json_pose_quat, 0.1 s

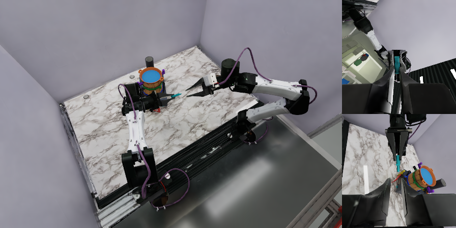R 205 -36 316, 31 94 -14, 82 -19 54, 24. L 239 44 297, -1 -95 -32, 82 -19 54, 11. Camera -183 311 940, 45 -29 -85, -54 -84 0
{"right": {"position": [0.205, -0.036, 0.316], "rotation": [0.219, -0.461, -0.599, -0.617], "gripper": 0.024}, "left": {"position": [0.239, 0.044, 0.297], "rotation": [0.516, 0.720, 0.375, -0.273], "gripper": 0.011}}

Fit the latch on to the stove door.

{"right": {"position": [0.224, -0.032, 0.279], "rotation": [0.246, -0.505, -0.572, -0.598]}, "left": {"position": [0.234, 0.061, 0.274], "rotation": [0.492, 0.738, 0.404, -0.223], "gripper": 0.000}}
